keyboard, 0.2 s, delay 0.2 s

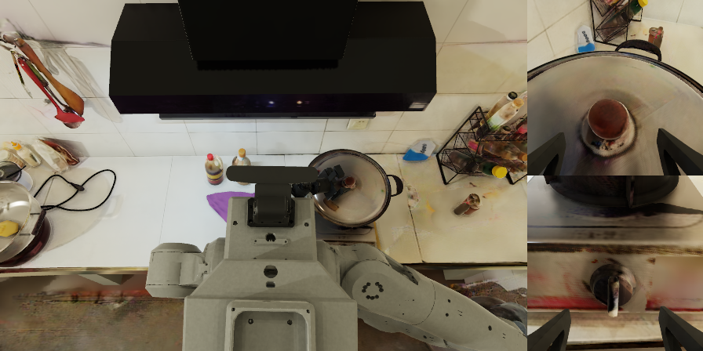R 340 1348 330, 1 46 89, 100 0 -1, 69. L 308 1141 588, 86 39 32, 35 0 -94, 71. Camera 1459, -1 88 48, 100 1 0

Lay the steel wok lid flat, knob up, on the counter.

L> d12 f5 w2 x2
